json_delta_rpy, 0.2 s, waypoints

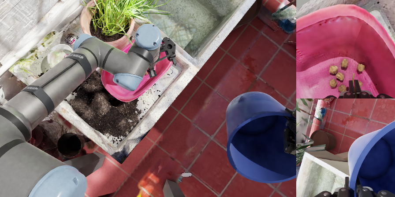R 482 -294 433, 46 0 -89, -89 -1 -46, 12. L 581 102 52, 1 1 -100, -77 -64 -2, 5. Camera 319 1 960, 15 6 -99, 36 -93 0

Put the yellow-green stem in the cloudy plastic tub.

{"right": {"position": {"x": 0.0, "y": 0.0, "z": 0.2}, "grip": 0.00}, "left": {"position": {"x": -16.3, "y": 5.1, "z": 17.8}, "rotation": {"roll": 0.7, "pitch": -2.9, "yaw": 7.0}, "grip": 0.00}}
